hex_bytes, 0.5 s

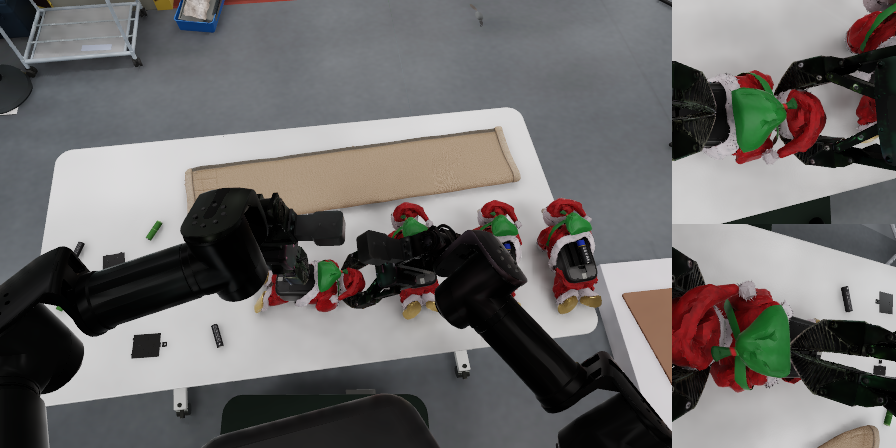R 29 863 248, -64 77 -5, -8 0 100, 47. L -53 818 257, 26 96 -7, -6 -6 -100, 0. Camera 922, 1 91 41, 100 -1 0

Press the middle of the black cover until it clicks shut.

8048007FE800800800F9E77482474F7AD79C9BB955
